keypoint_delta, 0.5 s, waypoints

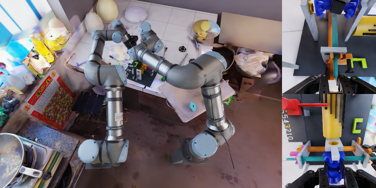R 43 940 872, 10 97 24, -91 -1 42, 31. L -63 1020 928, 44 88 -19, -42 1 -91, 18. Camera 1068, -2 89 47, 100 2 0

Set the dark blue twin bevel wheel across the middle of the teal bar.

R499509500474500513530501487 L500500500508500517492500484
